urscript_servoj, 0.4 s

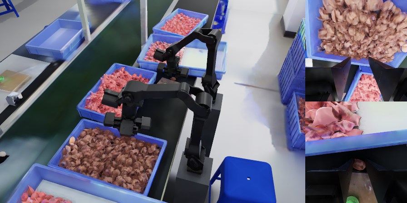R joints -15 94 47 -39 23 79, 241 -361 15, -3 -39 -92, -100 7 0, 28. L joints 3 89 76 -68 1 -101, 305 243 147, 16 0 -99, 96 24 15, 43. Camera -9 869 968, 22 -70 -68, -96 -29 -1
servoj([-0.2570, 1.6415, 0.8248, -0.6809, 0.3977, 1.3745]) # right
rq_move(171) # right
servoj([0.0510, 1.5515, 1.3331, -1.1933, 0.0090, -1.7624]) # left
rq_move(128) # left

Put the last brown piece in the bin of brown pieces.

servoj([-0.2693, 1.5865, 0.7654, -0.7170, 0.4020, 1.4558]) # right
rq_move(172) # right
